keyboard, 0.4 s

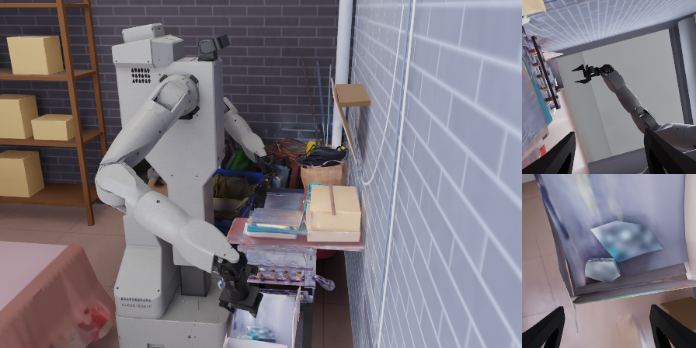R -50 847 1135, 13 94 32, 93 0 -36, 68. L 41 684 1924, 10 -12 -99, -24 -97 9, 54. Camera 905, 0 34 94, 100 0 0

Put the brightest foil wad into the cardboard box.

esc
